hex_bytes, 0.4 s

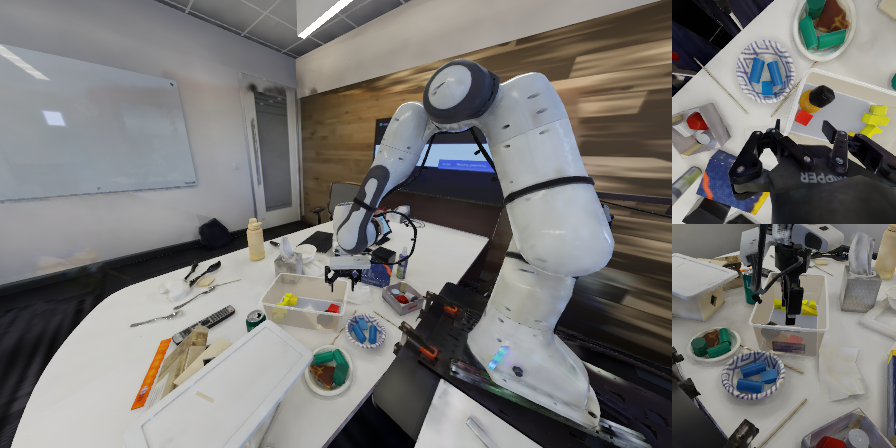R 42 506 630, 1 100 -7, -100 0 -9, 76. Camera 649, 1 34 94, 100 -3 0

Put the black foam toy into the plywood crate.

8A5A08812881788986223
